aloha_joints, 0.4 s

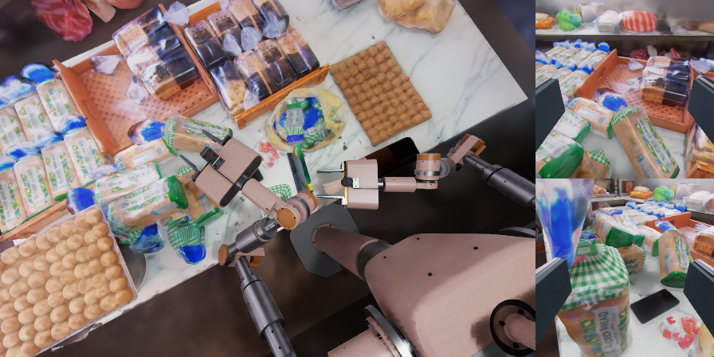R joints 137 -83 -141 -114 33 54 16, 369 103 342, 48 85 -21, 87 -49 0, 69. L joints -133 -82 140 -123 35 113 -48, 594 372 490, 87 40 -28, 42 -91 -1, 74. Camera 372 288 1048, 12 -7 -99, -46 -89 0
[-2.322, -1.431, 2.438, -2.139, 0.612, 1.979, -0.831, 0.95, 2.393, -1.445, -2.454, -1.992, 0.574, 0.945, 0.281, 0.88]

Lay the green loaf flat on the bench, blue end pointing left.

[-2.297, -1.567, 2.753, -2.184, 1.042, 2.261, -0.801, 0.94, 2.417, -1.203, -2.384, -1.995, 0.813, 0.829, 0.182, 0.88]
